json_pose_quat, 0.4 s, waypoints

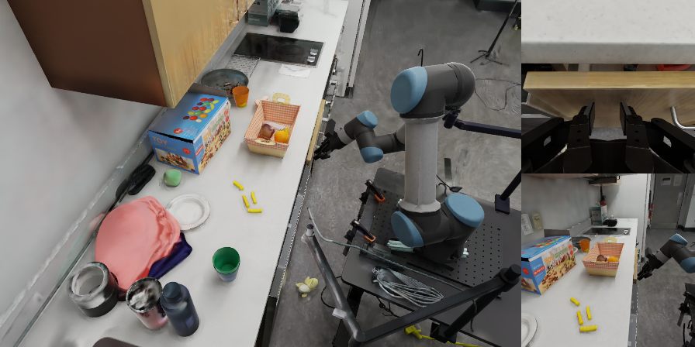R 575 -154 126, 56 20 -80, 34 -94 0, 30. Camera 141 890 1188, 39 -55 -73, -81 -58 0
{"arm": {"position": [0.575, -0.154, 0.126], "rotation": [0.054, -0.936, -0.161, -0.309], "gripper": 0.030}}

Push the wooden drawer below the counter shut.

{"arm": {"position": [0.598, -0.146, 0.121], "rotation": [0.055, -0.936, -0.161, -0.310]}}
